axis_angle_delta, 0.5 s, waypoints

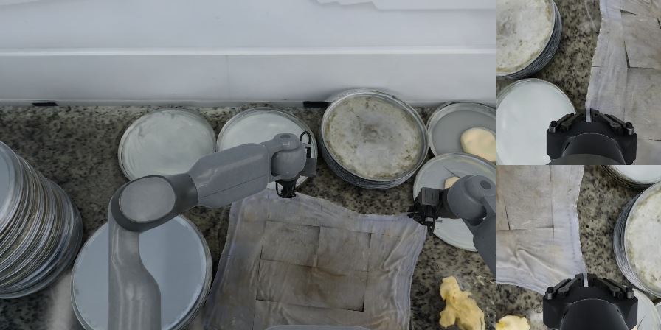R 493 -432 162, 23 7 -97, 97 -12 22, 10. L 551 -93 181, 13 -19 -97, -98 11 -15, 10. Camera 72 34 1268, 46 0 -89, 1 -100 0

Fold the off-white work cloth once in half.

right position: 0.8 0.1 -2.6; rotation: -0.10 -0.99 -0.02 5.4; gripper: 0.4
left position: 0.7 0.0 -2.7; rotation: -0.14 -0.99 0.02 6.7; gripper: 0.4
